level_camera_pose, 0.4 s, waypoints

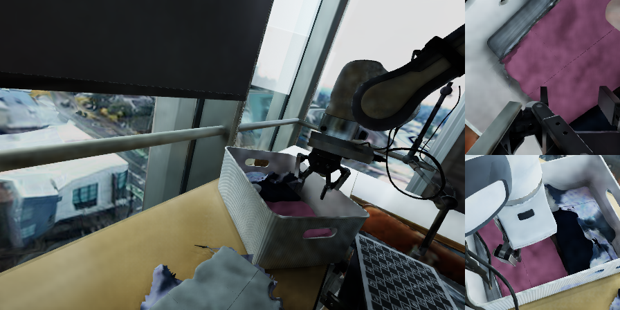R 295 259 552, 3 100 0, -94 3 35, 56. Camera 408, 9 35 93, 97 -25 0
R574565388503600500406503535056

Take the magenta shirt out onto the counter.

R577569394500600500408500538056
